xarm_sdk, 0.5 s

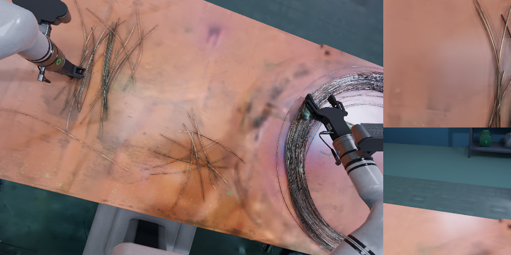R 516 -326 124, 77 21 -60, 27 -96 1, 62. L 388 346 23, 1 0 -100, 11 -99 1, 13. Camera 295 80 709, 7 -14 -99, 28 -95 15
right.set_servo_cartesian([515.6, -326.2, 124.1, 179.2, -53.4, 16.3])
right.set_gripper_position(850)
left.set_servo_cartesian([388.1, 345.7, 23.1, 179.7, -0.4, 6.3])
left.set_gripper_position(177)

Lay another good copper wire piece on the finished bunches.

left.set_servo_cartesian([375.7, 315.8, 79.3, 179.1, -0.1, 7.7])
left.set_gripper_position(179)
